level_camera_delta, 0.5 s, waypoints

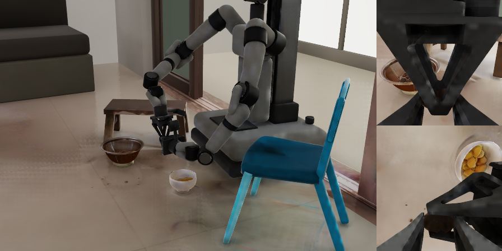R -103 689 1752, 13 97 -22, 48 -25 -84, 31. L -103 699 1750, -50 1 86, 86 -1 50, 30. Camera 885, 0 34 94, 100 0 0

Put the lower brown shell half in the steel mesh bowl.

R500500500500500500495 L500500500500500500519
